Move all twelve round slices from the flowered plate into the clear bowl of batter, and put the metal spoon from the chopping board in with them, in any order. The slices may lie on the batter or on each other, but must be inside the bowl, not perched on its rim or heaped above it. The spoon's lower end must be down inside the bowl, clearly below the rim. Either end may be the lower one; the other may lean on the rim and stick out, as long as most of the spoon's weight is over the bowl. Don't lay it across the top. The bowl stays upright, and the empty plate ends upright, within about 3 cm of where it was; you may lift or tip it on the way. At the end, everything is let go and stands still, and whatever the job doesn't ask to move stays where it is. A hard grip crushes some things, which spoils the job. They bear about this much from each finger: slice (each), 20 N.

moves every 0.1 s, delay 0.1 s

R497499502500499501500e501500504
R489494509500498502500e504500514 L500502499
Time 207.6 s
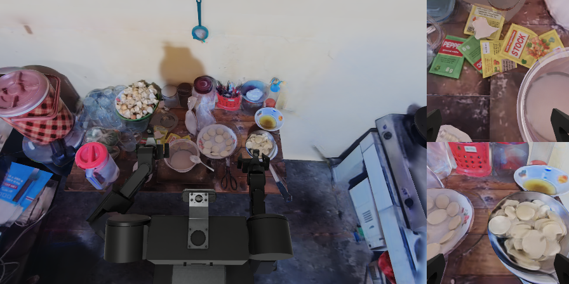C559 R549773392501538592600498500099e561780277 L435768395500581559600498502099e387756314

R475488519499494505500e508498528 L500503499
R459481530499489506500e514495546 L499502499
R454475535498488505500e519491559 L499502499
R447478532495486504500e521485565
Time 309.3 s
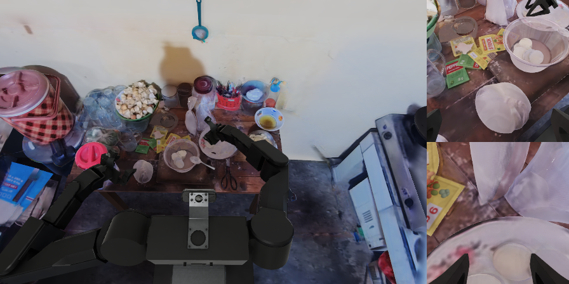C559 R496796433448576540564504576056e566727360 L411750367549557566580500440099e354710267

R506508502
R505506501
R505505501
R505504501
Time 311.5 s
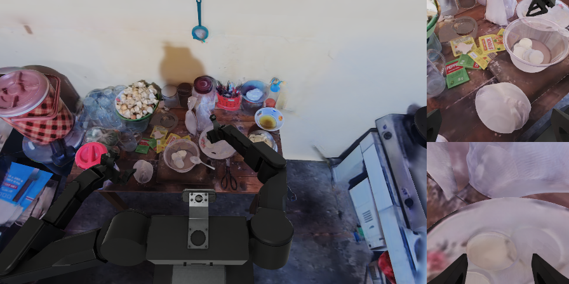C559 R501800434459582539581514556058e565730359 L411750367549557566580500440099e354710267

R493495500
R494495500
R496496501
R496496501
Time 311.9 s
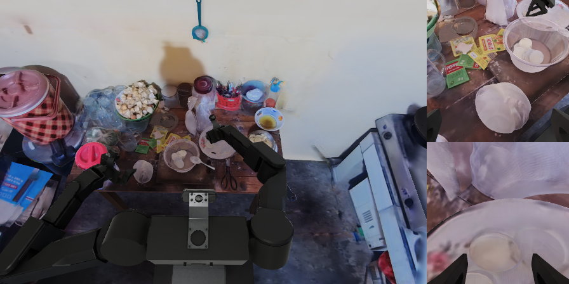C559 R500800435458582539581515557058e564730359 L411750367549557566580500440099e354710267

R497497500
R497498500
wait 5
R500502500501501502500
R499505499502502503500
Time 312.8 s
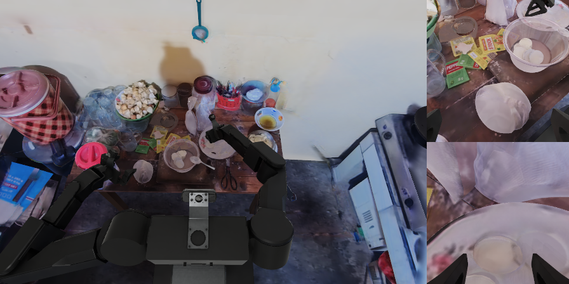C559 R499799435456580540581516556058e564730359 L411750367549557566580500440099e354710267

R500508497
R500509496500500502500
R500503499
R502502500
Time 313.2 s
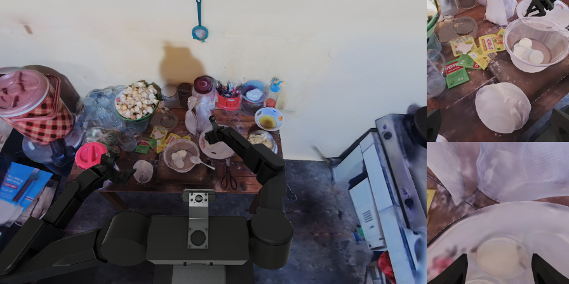C559 R498801434454578542581518556058e564732358 L411750367549557566580500440099e354710267

R503502501
R503502501
R504502501
R504502500
R503502500
R503502500
R503502500
R502501500
R502501500
hold
R502501500
R502501500
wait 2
R502501501500501500495
R503501502500501500495
R502501501500500500495
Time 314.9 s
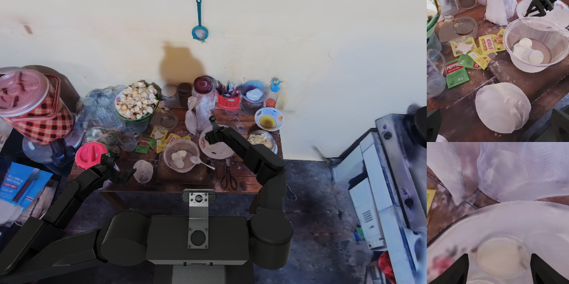C559 R499801434454578542581518556053e564732358 L411750367549557566580500440099e354710267

R501500502501500500495
R500499501501500500495
R500499500500500500495
R500499500500500500495
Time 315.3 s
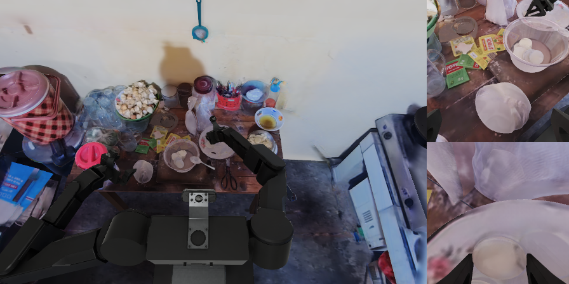C559 R499801434454578542581518555047e564732358 L411750367549557566580500440099e354710267

R499499501500500500495
hold
R500499501500500500508
hold
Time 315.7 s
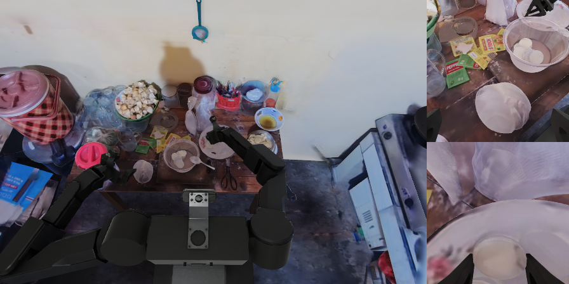C559 R499801434454578542581518555046e564732358 L411750367549557566580500440099e354710267

hold
R500494499499498498500
R501489498497497495500
R498479495498497495500
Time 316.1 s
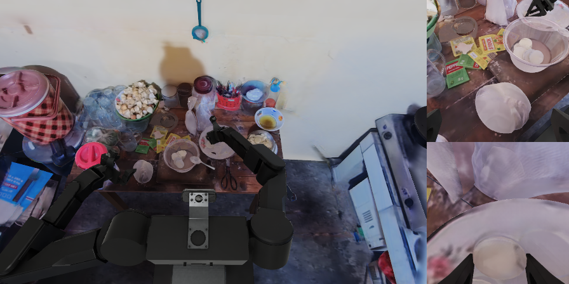C559 R500801433457582538582517555046e566731358 L411750367549557566580500440099e354710267

R495469495500497497500
R486451486499494493500
R480440479498494487500
R464435470499490486500
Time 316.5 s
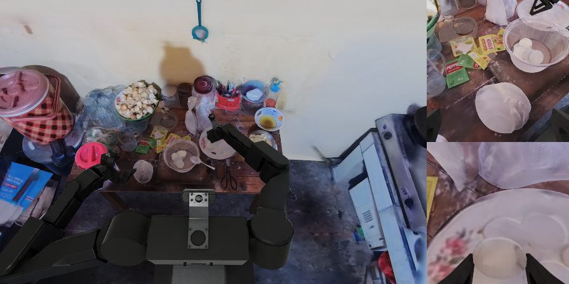C559 R500790428468589532584512553046e567726360 L411750367549557566580500440099e354710267

R456441463498489486500
R452455457497489485500
R444461454497488485500
R444470454497489486500
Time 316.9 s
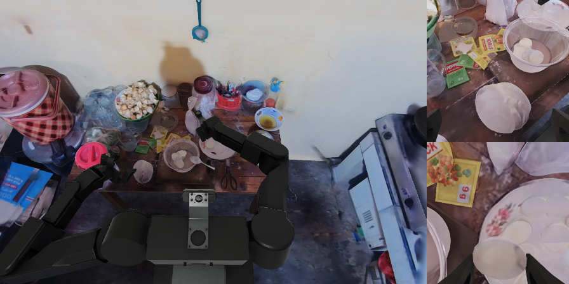C559 R484772412488597520580498560046e558715366 L411750367549557566580500440099e354710267

R451478459498490487500
R466492471499492490500
R477501481501494493500e471477506
R488511489501496493500e476478505
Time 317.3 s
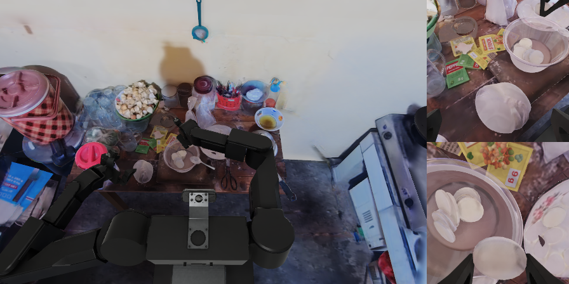C559 R473771401497599514576493564046e546710369 L411750367549557566580500440099e354710267

R493513494501495491500
R492526495499496490500
R496539497497497488500
R499537498497498491500e471502498
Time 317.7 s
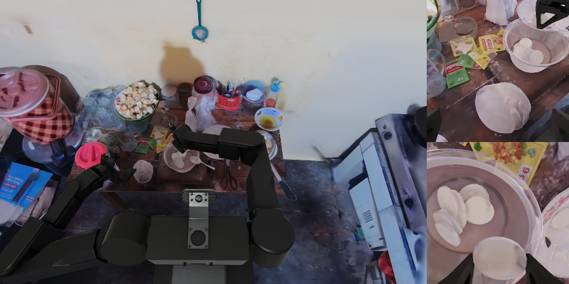C559 R470778400508599514571485569046e538707369 L411750367549557566580500440099e354710267

R501529497498500495500e480500498
R504511502502499496500
R500503503502499498500
R498501500501498499514
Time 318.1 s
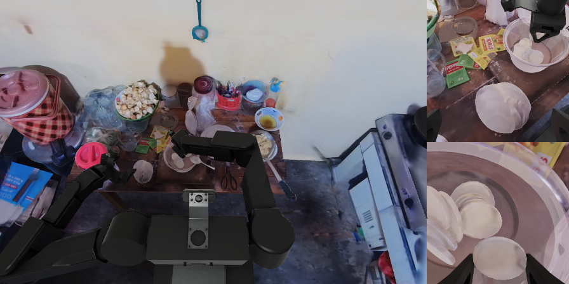C559 R471786399512599510571484569048e532708369 L411750367549557566580500440099e354710267

R498500500501498499508
R498499500e492491501
R498500500e493491501
R499497502503498497500
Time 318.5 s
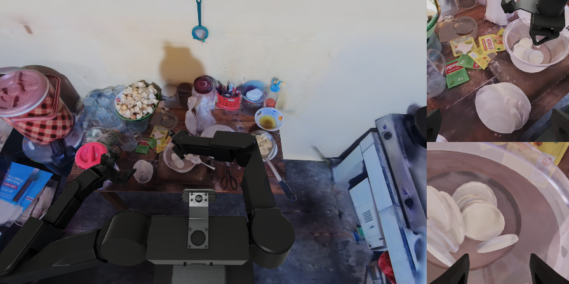C559 R471787398512599510570485569054e532708369 L411750367549557566580500440099e354710267

R497495503
R499498501
hold
hold
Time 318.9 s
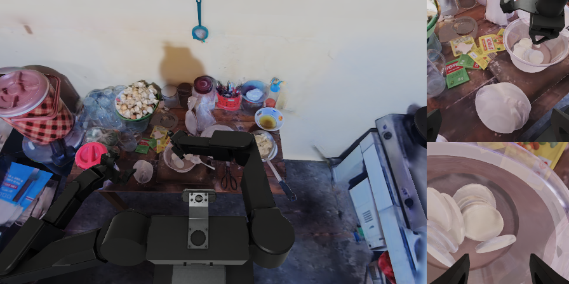C559 R471786399513598512569482570054e531706369 L411750367549557566580500440099e354710267

hold
hold
hold
R500488500500506502500
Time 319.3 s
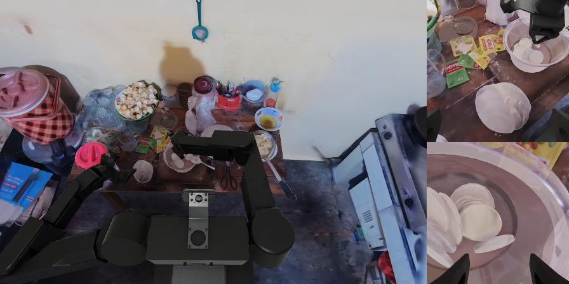C559 R471786399513598513569482570054e531705369 L411750367549557566580500440099e354710267

R501476501501513504500
R505459505502519508500
R510449506502523510500
R527452516503526510500e534474505
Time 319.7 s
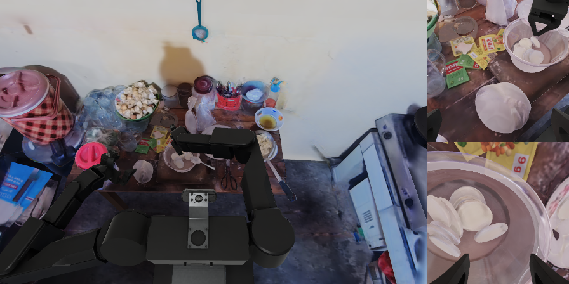C559 R472774401510599513587485547054e534701370 L411750367549557566580500440099e354710267

R535459522503526510500e537477503
R542475528504526509500
R544490529503527510500
R544512527501527510500
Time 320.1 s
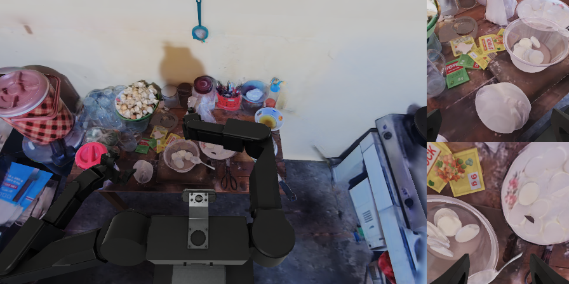C559 R486761412503598518599495511054e546698370 L411750367549557566580500440099e354710267

R541532523500528511500
R536551518498530510500
R531557515498531510500
R520561511499530510500
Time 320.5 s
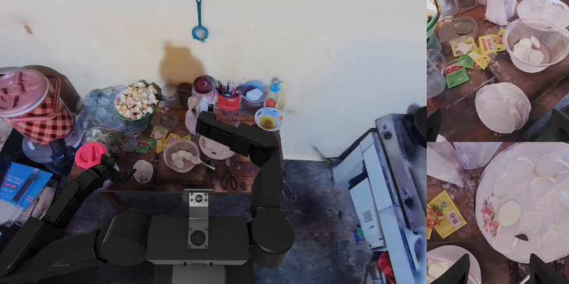C559 R498774422498597523596508474054e552712367 L411750367549557566580500440099e354710267

R511564506499528510500
R498557497497516507500
R496548494496507504500
R502531499498503500500
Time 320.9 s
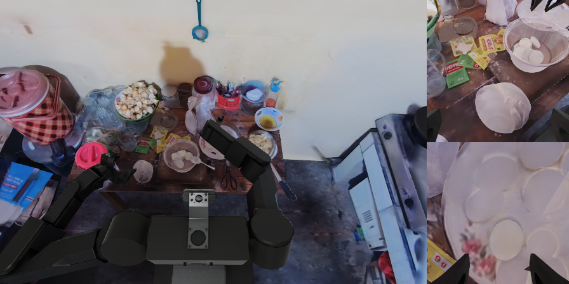C559 R499795423494597523586516452054e549730362 L411750367549557566580500440099e354710267

R504523499498503500500
R503517497
R502516494
R502512495
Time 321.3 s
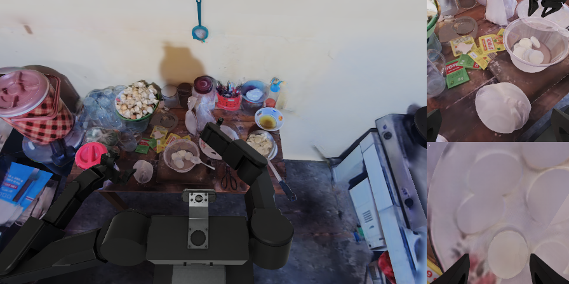C559 R499798424495597523586516451054e547732361 L411750367549557566580500440099e354710267

R502509496
R502507497
R502507497
R502507496
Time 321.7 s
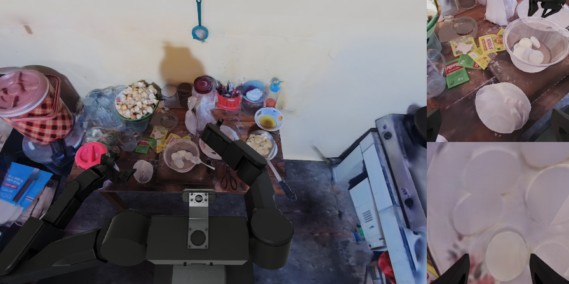C559 R500798424495597523586516451054e547733361 L411750367549557566580500440099e354710267

R501507496
R501505497
hold
hold
